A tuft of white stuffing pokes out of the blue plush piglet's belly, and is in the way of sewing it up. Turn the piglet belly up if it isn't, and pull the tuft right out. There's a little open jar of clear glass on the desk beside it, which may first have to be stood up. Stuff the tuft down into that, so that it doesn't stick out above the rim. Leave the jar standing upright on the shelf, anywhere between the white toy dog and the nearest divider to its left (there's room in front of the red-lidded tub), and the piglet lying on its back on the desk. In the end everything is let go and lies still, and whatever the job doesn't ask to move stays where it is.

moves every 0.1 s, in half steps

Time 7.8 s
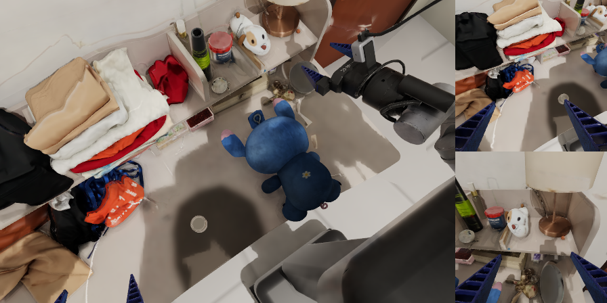C571 R556656370437526573575499566104e645649273 L449628238481558579598502522104e514588145

R501512490486496504495
R499524480469492508495
R503524481466492508493
R503522481468492509495
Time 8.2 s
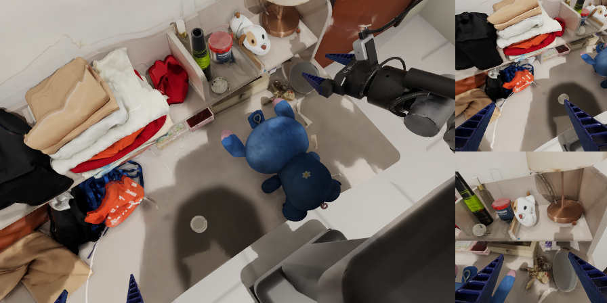C571 R555661365431536563571518568097e650646278 L449628238481558579598502522104e514588145

R504524480468492509492
R503526481468492506494
R503526481468492506493
R503526481466492508495
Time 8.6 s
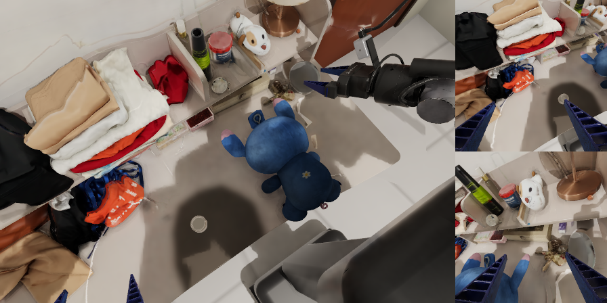C571 R555667360425545547565539566088e656642285 L449628238481558579598502522104e514588145

R505528483466492508492
R505528483466492508495
R505528483466492508493
R505528483466492508495
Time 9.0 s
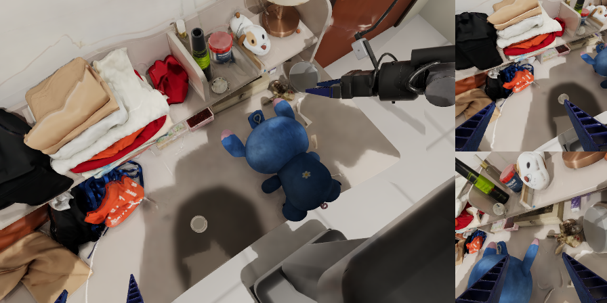C571 R555672354419550529557559557079e660638291 L449628238481558579598502522104e514588145

R505528483466492508492
R505530483466492508494
R503528484471492506492
R503524487475494504495
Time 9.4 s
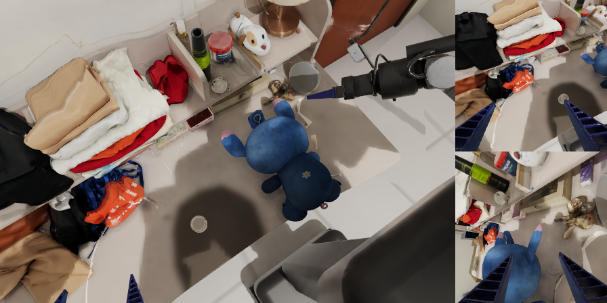C571 R556677350414550513550574545069e659637296 L449628238481558579598502522104e514588145

R502518489478496504500
R500512494487498502500
R500510494490498502495
R498510490486496504495
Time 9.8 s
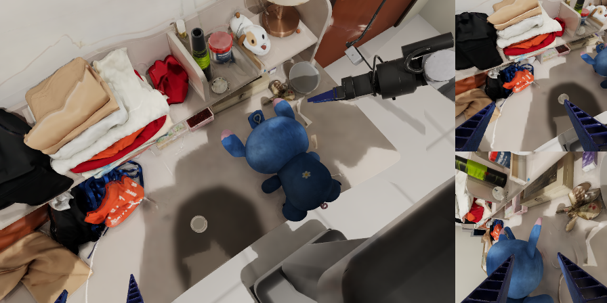C571 R556680348413549505547579538065e657637298 L449628238481558579598502522104e514588145

R501512490486496504500
R499512492486496504500
R498512490486496504500
R498506496493498502500
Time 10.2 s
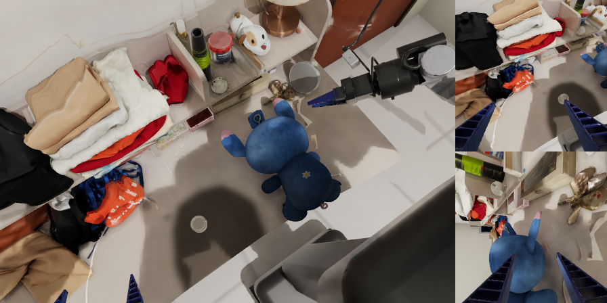C571 R556682347412547499544584532063e655638299 L449628238481558579598502522104e514588145

hold
hold
hold
R475510504488508495500
R451520507477514487500
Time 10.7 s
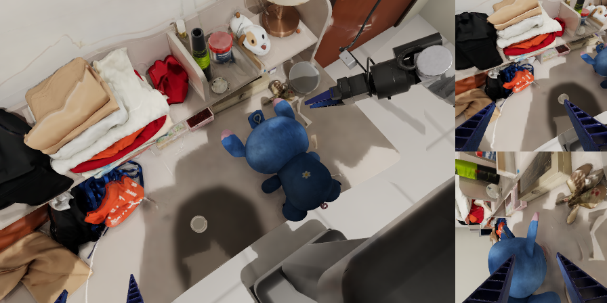C571 R553684347413550499548584524063e654638301 L449628238481558579598502522104e514588145

R442520505482512490493
R451520504490506494493
R462520501490504496500
R469516502496502499492
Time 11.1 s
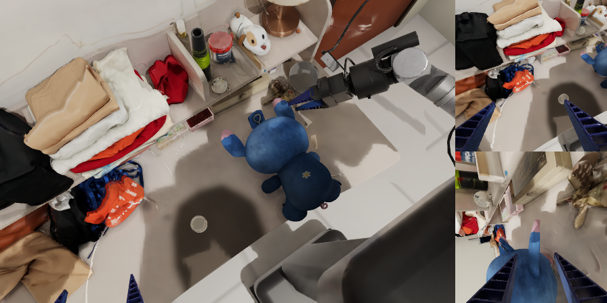C571 R544688348416554499553583515055e647640305 L449628238481558579598502522104e514588145

R476514500500502500492
R482512500500500500495
R484510500
R486508501
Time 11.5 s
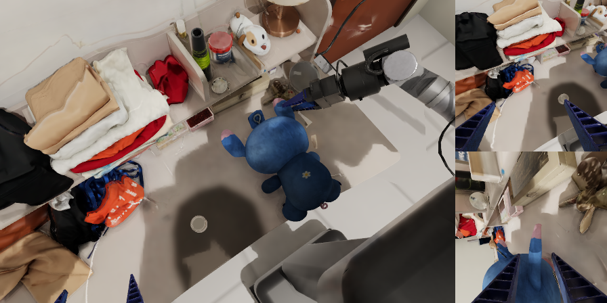C571 R540690348416554499553583515049e644641306 L449628238481558579598502522104e514588145

R486508498
R486508501
R487510499
R492506501
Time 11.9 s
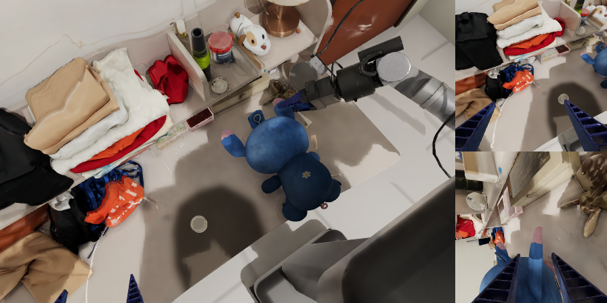C571 R538691348416554499553583515049e642642307 L449628238481558579598502522104e514588145

R496502499
hold
hold
hold
R500500500500500500460
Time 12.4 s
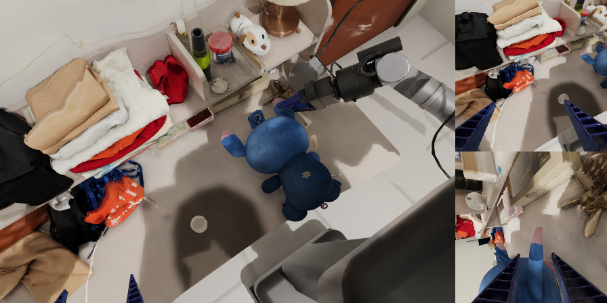C571 R538691348416554499553583515042e641642307 L449628238481558579598502522104e514588145

R500500500500500500460
R500500500500500500466
R500500500500500500483
R500500500500500500483
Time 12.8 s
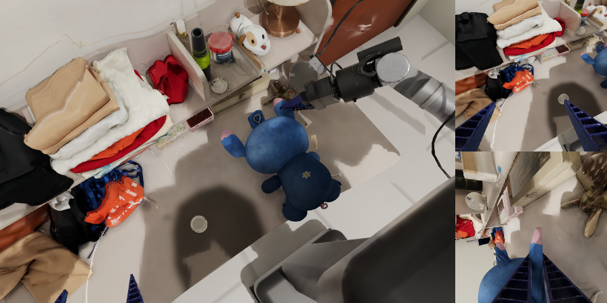C571 R538691348416554499553583515017e642642306 L449628238481558579598502522104e514588145

R500500500500500500484
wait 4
R497484500506500502490
R497468500511500502490
R499444501519498506490
R497428503523498507490
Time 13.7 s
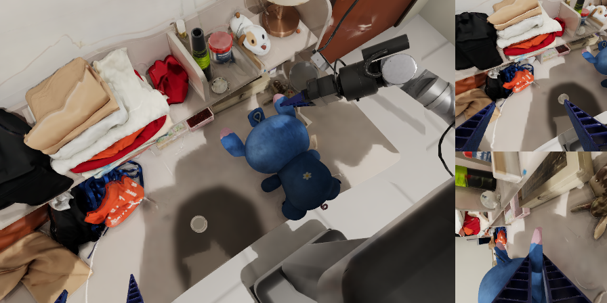C571 R537684348415552503551583523017e645641305 L449628238481558579598502522104e514588145

R496408502530498508490
R492392501537496509490
R490392499540494512490
R489398498540492512490
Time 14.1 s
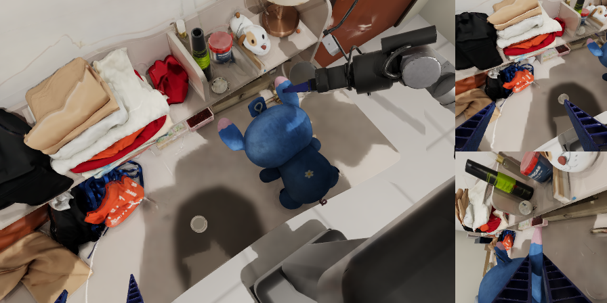C571 R535664348411544513545577546017e649639304 L449628238481558579598502522104e514588145

R490412496537494509490
R487416497539494510490
R488424492539492510490
R488428492537492509490
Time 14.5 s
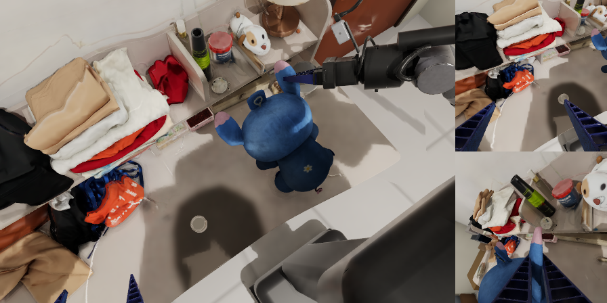C571 R532648347408533519537563568017e651638304 L449628238481558579598502522104e514588145

R487436488537492509490
R486438485539492510490
R487448481537490509490
R486452477536488508490
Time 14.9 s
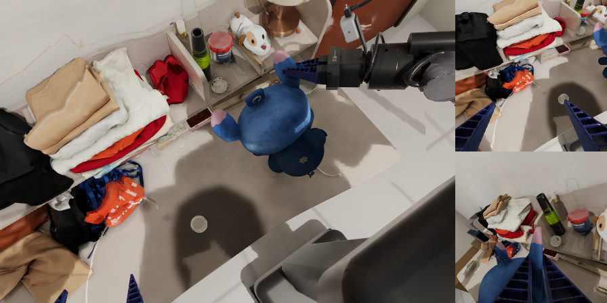C571 R529636345405522521528544585017e652638303 L449628238481558579598502522104e514588145

R488460474536490508490
R490466469536490511490
R491476465533488511490
R494484468527490508490
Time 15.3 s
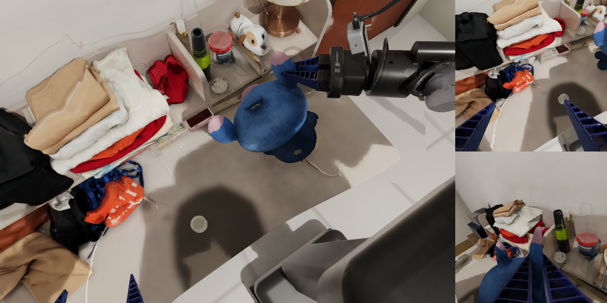C571 R527629339402510517519522596017e654637302 L449628238481558579598502522104e514588145

R497490473522492506490
R499494477516494503490
R499498483513494503490
R499498483512496505490
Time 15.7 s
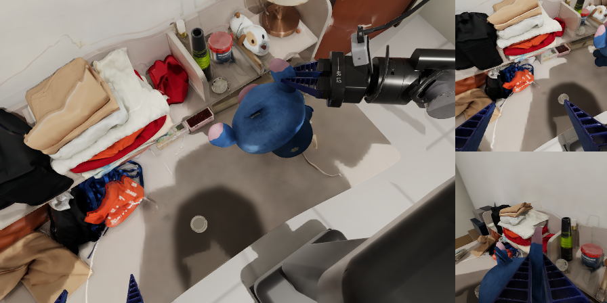C571 R526628335401505514514511598017e657636302 L449628238481558579598502522104e514588145

R499500486510496504490
R499498483510496504490
R499498486511496502490
R501500490507498501490
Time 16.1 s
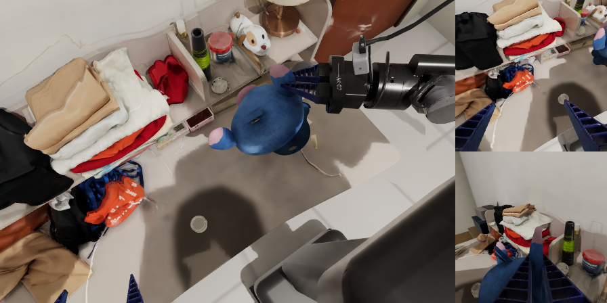C571 R526628332401502511511504599017e659634302 L449628238481558579598502522104e514588145

R501498496
hold
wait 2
R501500477514494505490
R502504456530488511490
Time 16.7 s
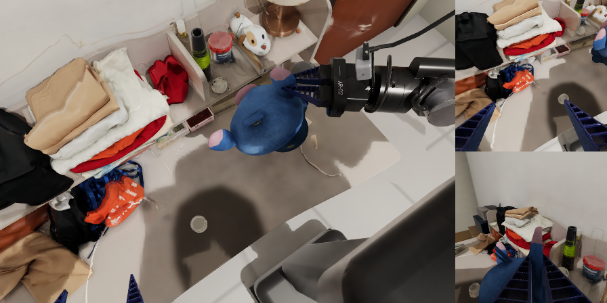C571 R526627329400497508508495600017e660630304 L449628238481558579598502522104e514588145

R505520443532486509490
R506526442532486509490
R509534436535484509490
R511536433535484509490
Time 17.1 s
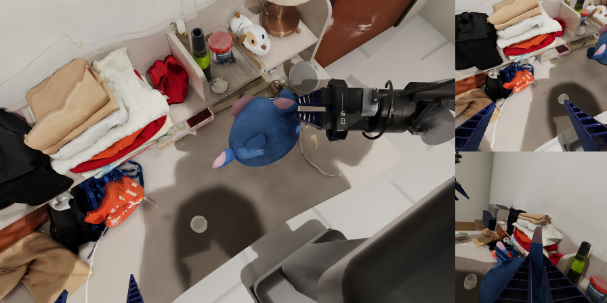C571 R528631316401488496500470596017e662615319 L449628238481558579598502522104e514588145

R513540437530486511490
R515540441532486512490
R509528465519490506490
R511528467517492507490
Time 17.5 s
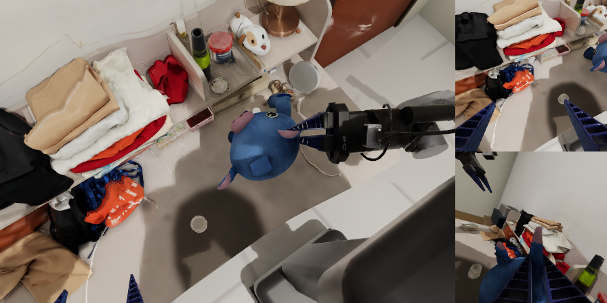C571 R530637306403482485495453588017e660617320 L449628238481558579598502522104e514588145

R515532452528488514490
R511532464517492507490
R511532470519492509490
R517538456528488514490
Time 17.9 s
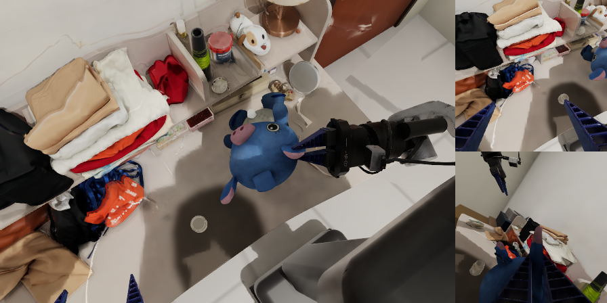C571 R533643297406477474493438578017e657621319 L449628238481558579598502522104e514588145

R514536469520492507490
R514538472519492509490
R519546463525488514490
R515544474519492509490
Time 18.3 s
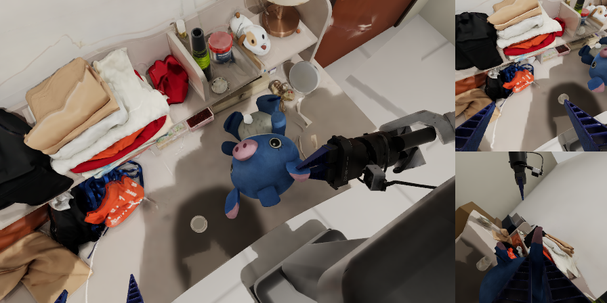C571 R537651289410475464493426567017e653626318 L449628238481558579598502522104e514588145

R514546478519492509490
R520554472526490513490
R514548481522492509490
R513548485519494509490
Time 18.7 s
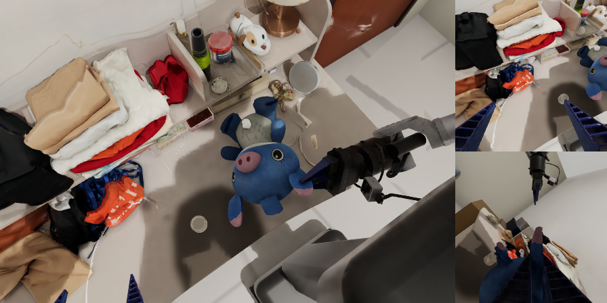C571 R540661284415475454495416555017e649631317 L449628238481558579598502522104e514588145

R515550484521492513490
R515552486519492512490
R508530497512496505490
R506524500510498504490
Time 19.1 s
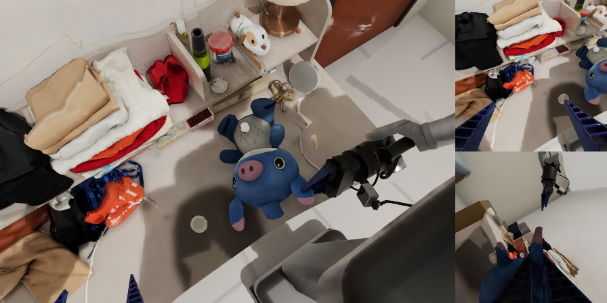C571 R542668282419474448499411545017e644636314 L449628238481558579598502522104e514588145

R507524498510496506490e489518485
R507526498510496506490e487520481
R504520504509498505490
R503516503507498504490
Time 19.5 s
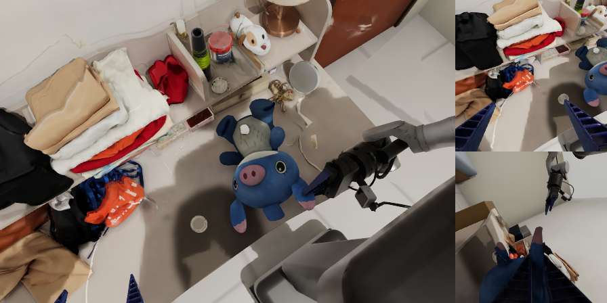C571 R544673281421475444501408539017e642639312 L449628238481558579598502522104e514588145

R500510503
R501510501506500502490
R504512498507498504490
R503514500506498502490e492512485
